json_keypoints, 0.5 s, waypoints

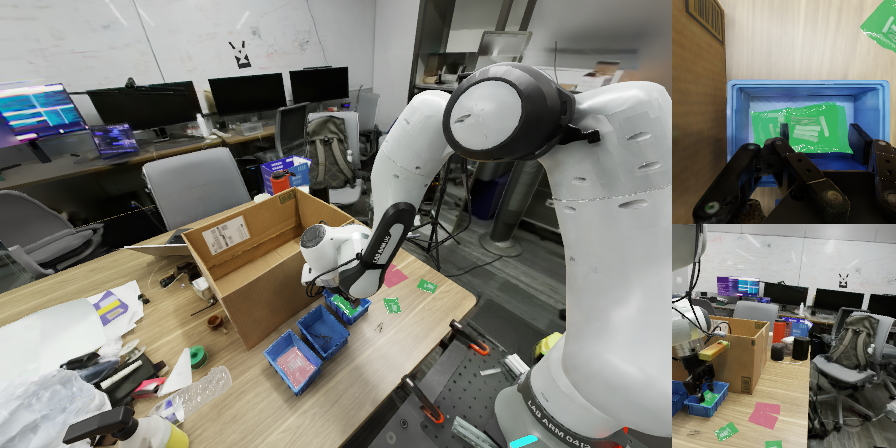R 501 77 51, 1 -30 -95, -100 -5 1, 55. Camera 99 395 738, 65 -47 -59, -62 -79 -5
{"arm": {"points": [500.2, 112.8, 165.5, 538.8, 78.6, 50.8, 463.7, 75.2, 51.2]}}

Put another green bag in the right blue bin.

{"arm": {"points": [500.2, 112.5, 165.7, 549.3, 79.2, 50.8, 453.0, 74.2, 51.5]}}
